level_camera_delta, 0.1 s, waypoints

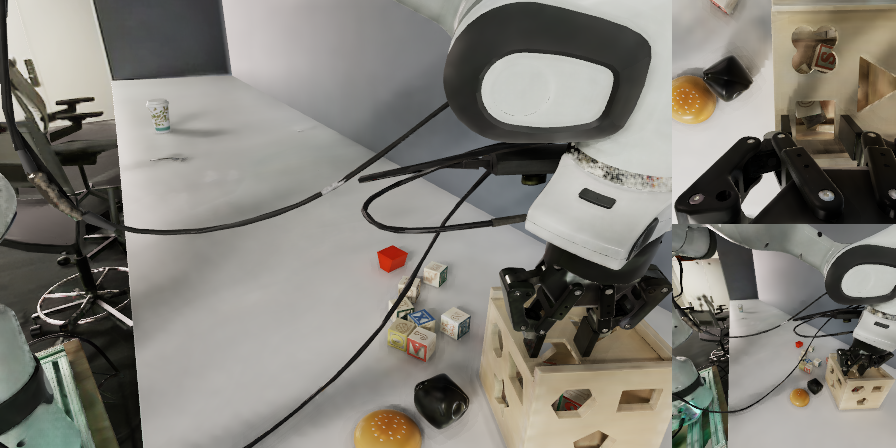R 205 312 349, 0 98 19, 100 0 -1, 45. Camera 458, -2 45 90, 100 4 0

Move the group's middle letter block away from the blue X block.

R500490501500500500499
